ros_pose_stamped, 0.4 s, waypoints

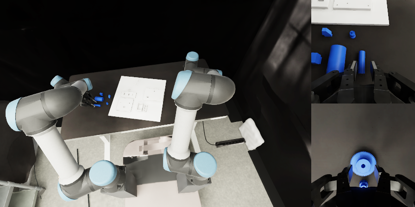R 621 -286 57, 0 0 -100, -21 -98 0, 42. L 528 427 36, -13 -56 -82, -98 21 1, 27. Camera -170 -14 1076, 53 -2 -85, -7 -100 -2
right_pose: {position: {x: 0.6206, y: -0.2858, z: 0.0570}, orientation: {x: 0.994, y: -0.107, z: 0.000, w: 0.001}}
right_gripper: {position: 0.0421}
left_pose: {position: {x: 0.5281, y: 0.4270, z: 0.0360}, orientation: {x: 0.600, y: -0.741, z: 0.186, w: 0.236}}
left_gripper: {position: 0.0265}

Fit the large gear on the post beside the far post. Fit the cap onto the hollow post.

right_gripper: {position: 0.0423}
left_pose: {position: {x: 0.5338, y: 0.3820, z: 0.0794}, orientation: {x: 0.739, y: -0.650, z: 0.110, w: 0.138}}
